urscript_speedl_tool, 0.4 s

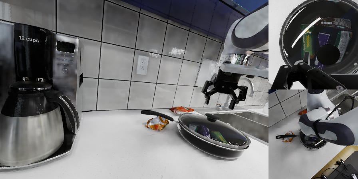R 387 118 446, 0 100 0, -95 0 30, 87. Camera 297, 3 20 98, 99 -14 0

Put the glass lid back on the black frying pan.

speedl(in_tool([0.000, -0.001, -0.001, 0.00, 0.00, -0.01]), a=5)
rq_move(0)
